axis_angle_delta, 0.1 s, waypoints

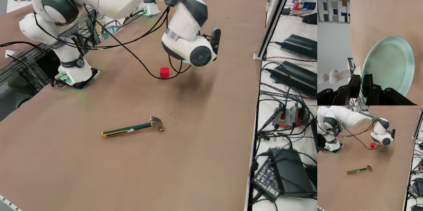R 637 253 216, -31 89 -34, 11 -32 -94, 4. Camera 851 -533 646, -34 57 -75, 91 41 -11

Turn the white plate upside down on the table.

position: 0.1 -0.2 -2.8; rotation: 0.94 0.34 0.02 7.5; gripper: 0.0
